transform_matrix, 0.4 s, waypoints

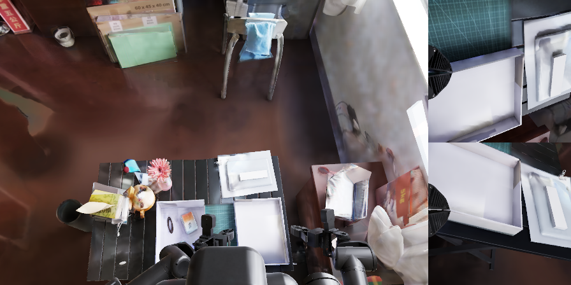R 287 -325 82, 42 56 -71, 26 -83 -50, 0. L 288 -57 92, 41 -52 -75, -28 -85 45, 0. Camera 52 18 1485, 43 -2 -90, -6 -100 0
right matrix: 0.870 0.262 0.419 0.287 -0.020 -0.828 0.561 -0.325 0.493 -0.496 -0.714 0.082; gripper: 0.000
left matrix: 0.868 -0.276 0.412 0.288 -0.022 -0.852 -0.524 -0.057 0.495 0.446 -0.746 0.092; gripper: 0.000

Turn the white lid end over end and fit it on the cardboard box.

right matrix: 0.870 0.262 0.418 0.287 -0.020 -0.828 0.561 -0.325 0.493 -0.496 -0.715 0.082
left matrix: 0.867 -0.277 0.414 0.289 -0.022 -0.851 -0.525 -0.062 0.498 0.446 -0.744 0.088
